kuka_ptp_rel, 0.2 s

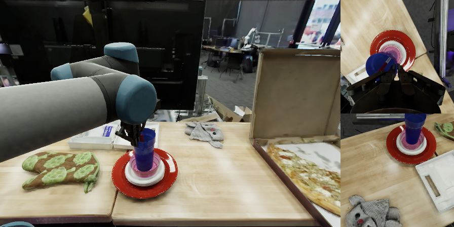R joints -199 -111 115 -99 -89 81, 388 14 189, 10 -1 -100, -98 17 -10, 6. Camera 2 -239 535, 84 29 -47, 35 -94 4

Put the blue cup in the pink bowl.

PTP_REL {A1 0.06, A2 0.07, A3 0.54, A4 -0.59, A5 -0.01, A6 0.06}
GRIP(2.8)
